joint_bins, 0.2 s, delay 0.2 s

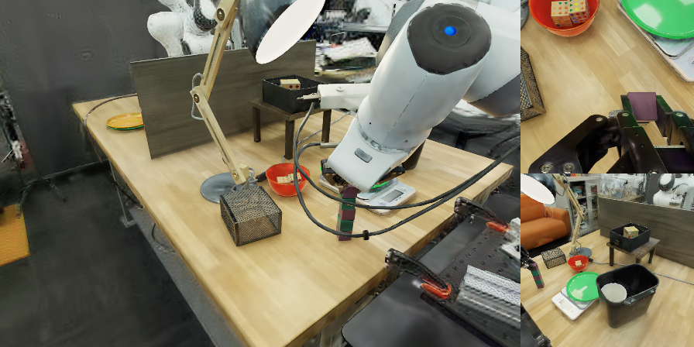R joints 18 -3 18 -165 -78 147 -35, 318 136 126, 46 -36 -81, -61 -79 0, 26. Camera 29 567 434, 69 -53 -49, -61 -79 -2

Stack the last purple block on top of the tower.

128 128 128 128 128 127 129 174
